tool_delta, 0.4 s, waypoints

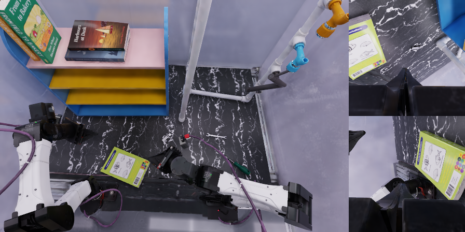R -75 715 158, -70 41 58, 43 90 -11, 0. L -317 701 258, 29 87 41, 33 -49 81, 0. Camera 903, 2 90 44, 100 -2 0

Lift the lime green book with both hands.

R445588521493470505500 L504400567529476508500
